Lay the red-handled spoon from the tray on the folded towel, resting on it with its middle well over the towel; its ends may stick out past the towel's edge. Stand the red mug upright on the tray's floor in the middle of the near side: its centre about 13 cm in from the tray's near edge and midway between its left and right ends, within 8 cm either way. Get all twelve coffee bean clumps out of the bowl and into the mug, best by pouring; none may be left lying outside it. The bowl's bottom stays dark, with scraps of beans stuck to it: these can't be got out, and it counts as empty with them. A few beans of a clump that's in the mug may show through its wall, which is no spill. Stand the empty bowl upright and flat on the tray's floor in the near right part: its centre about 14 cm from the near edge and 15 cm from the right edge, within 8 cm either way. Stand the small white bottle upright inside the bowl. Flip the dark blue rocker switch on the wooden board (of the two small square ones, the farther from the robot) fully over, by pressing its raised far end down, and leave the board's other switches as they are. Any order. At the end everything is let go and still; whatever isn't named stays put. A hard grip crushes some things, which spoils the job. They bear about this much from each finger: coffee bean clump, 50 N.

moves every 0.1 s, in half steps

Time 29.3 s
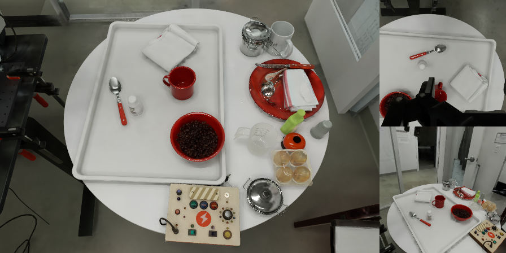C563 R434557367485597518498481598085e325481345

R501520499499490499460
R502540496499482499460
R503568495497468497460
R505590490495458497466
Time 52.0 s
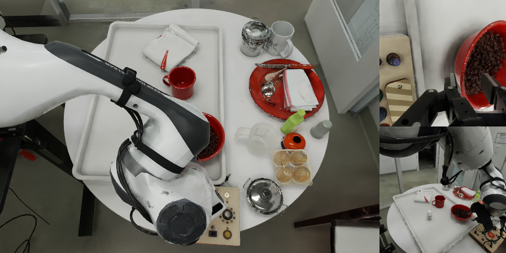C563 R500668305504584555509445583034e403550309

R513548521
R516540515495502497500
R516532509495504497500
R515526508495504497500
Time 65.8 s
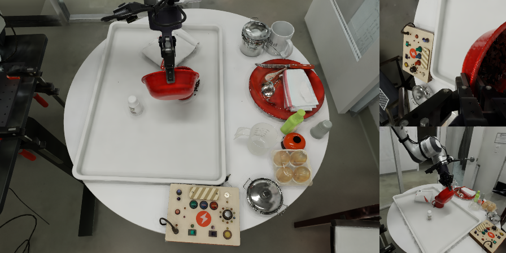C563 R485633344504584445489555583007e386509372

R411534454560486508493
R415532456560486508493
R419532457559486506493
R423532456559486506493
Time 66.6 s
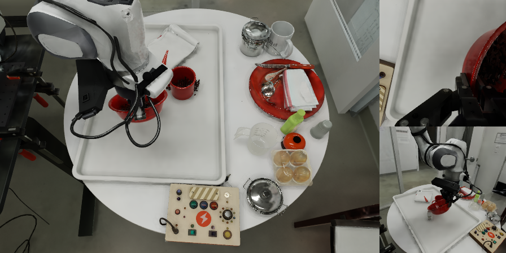C563 R466645326496600501474498597007e384501342

R443542460551488508493
R447550462552488513493
R454556463550488514493
R464568463552488516493
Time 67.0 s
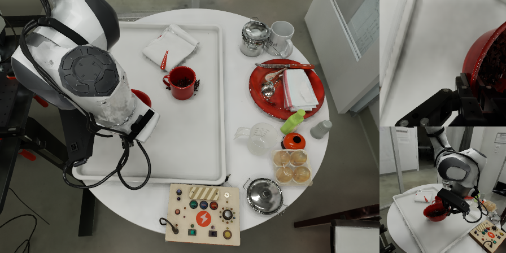C563 R456650319488596526469472591007e385504328

R469578463552488516493
R484566476538492512493
R492576485529496509493
R497578497522496507493
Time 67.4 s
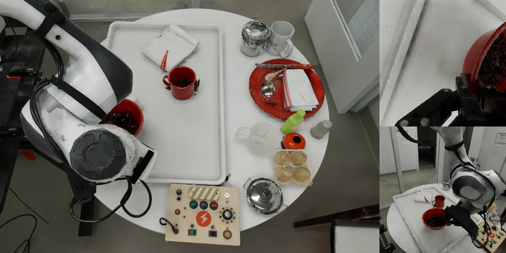C563 R452660313481589542467454582007e390514318

R498574504518498505493
R500570506512500505493
R500560506508500503493
R500550506505502503493
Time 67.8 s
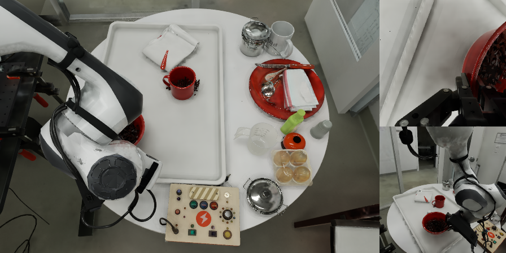C563 R452669313479586546466449579007e394522314

R500542506
R500536506
R498532504
R498526504
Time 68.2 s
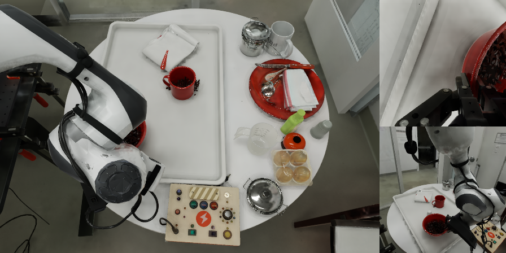C563 R452673313478586547467448579007e396525313

R496526504
R496528504
R496530504
R497528503
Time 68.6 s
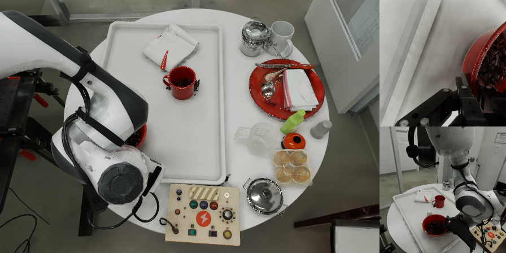C563 R452675313478585547467448579007e397527313

R497524503
R497518503
R497516503
R497514503
R497514503
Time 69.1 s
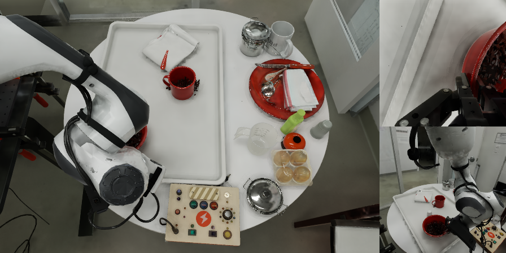C563 R452676313478585548467447578007e397528312

R496514501
R496510501
R497506500
hold
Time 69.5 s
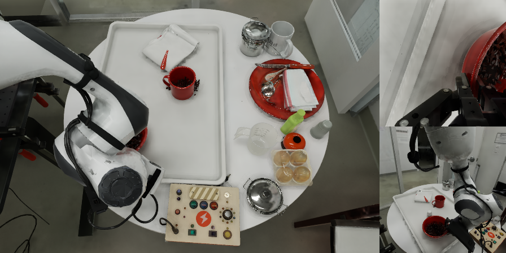C563 R452678313478585548468447579007e397529312

hold
hold
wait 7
R497496500500500500540
R499496501500500500540
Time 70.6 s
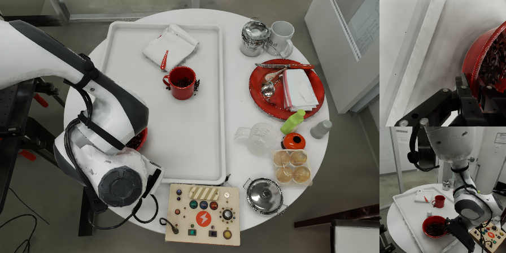C563 R452677313478585548468448579013e397529312

R499496501500500500540
R497498500500500500540
R502478487500500500531
R508458476500500500522
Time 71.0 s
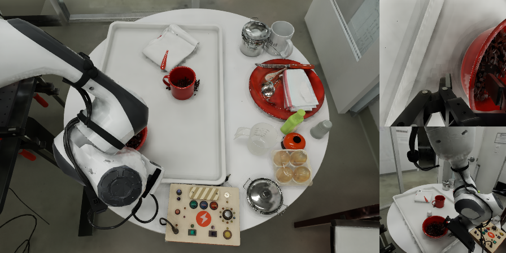C563 R453676313479585548468448579050e397528312

R511430488493492495513
R508408506488486492500
R498420542482478489500
R487442573475474487500
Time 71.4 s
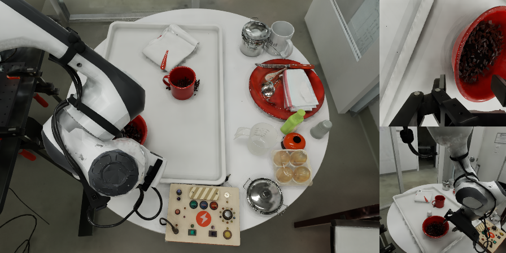C563 R456666314483588544461453579059e394520315

R482468573475474490500
R477486579472474490500
R477492577471474488500
R482494561475480490500
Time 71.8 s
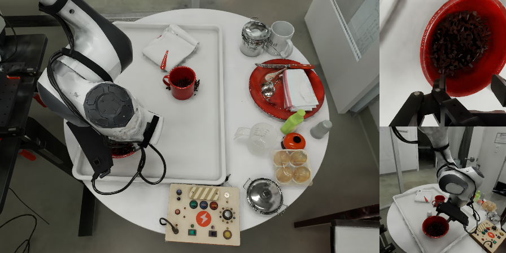C563 R455663328485594532448465578059e391511325

R484490566474480489500
R489488569472480487500
R492488560475482487500
R493486568475480487500
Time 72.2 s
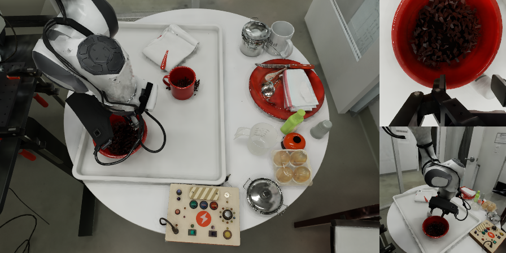C563 R453662339489597520438477575059e390507334

R495488566475482487500
R497488562475482487500
R498490540481488490500
R500492530482490492500
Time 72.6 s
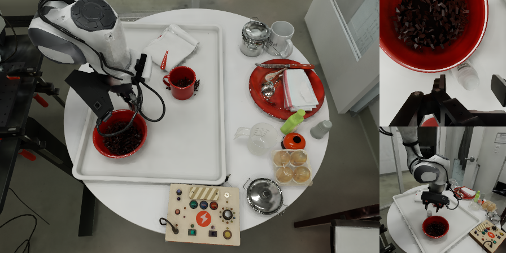C563 R452661349494599511430488571059e388504342

R505492520483492493500
R506494516483492493500
R506494519486494494500
R508494517488494495500
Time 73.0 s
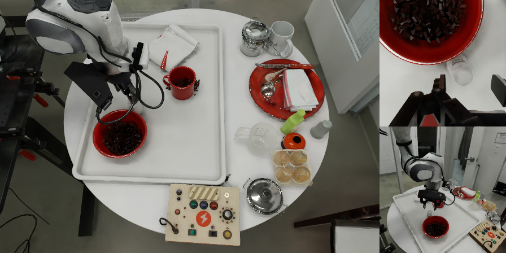C563 R451661353497600506427493568059e387503346

R508494515488496495500
R508494512489496494500
R509496513490496495500
R508496512490496495500
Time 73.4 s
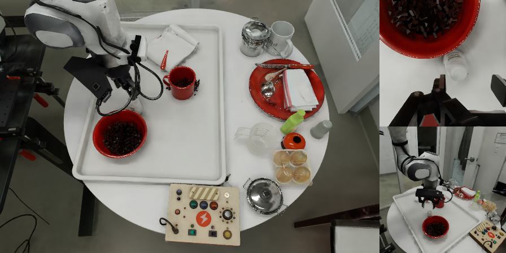C563 R451661356499600504425497567059e387503349

R511496506492496497500
R511496501492498497500
R511496498493500498500
R512496495493500498500
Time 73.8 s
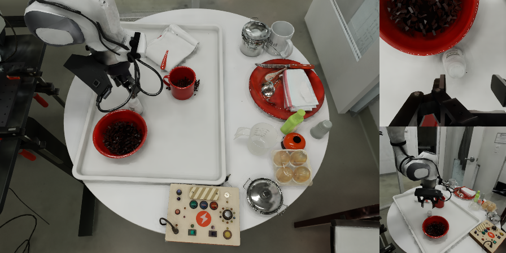C563 R451660357499600502425498566059e387503351

R512496495494500500500
R510496496
R509498498
R508498500
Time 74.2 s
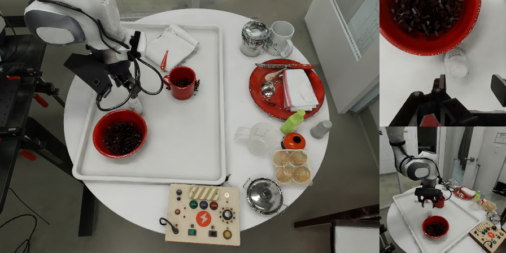C563 R451660357500600500425500566059e386503351

R507500499
R506502500
R504502499
hold
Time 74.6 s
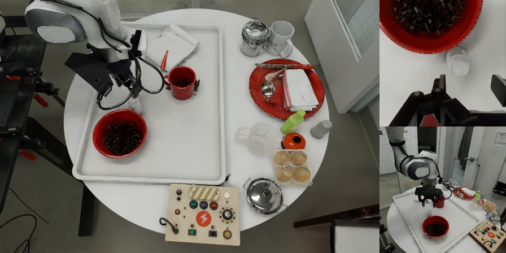C563 R452660357501600500425501566059e386502352

hold
R499504501
R497504500
R500504500
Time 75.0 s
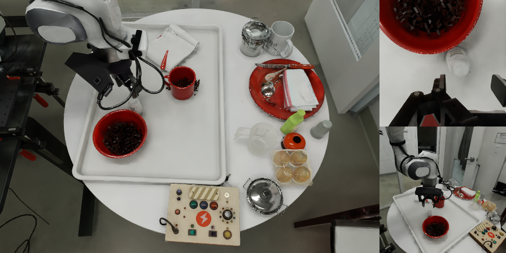C563 R452660357500600500425500566059e386503352

R500504500
R500504500
R500504500
hold
hold
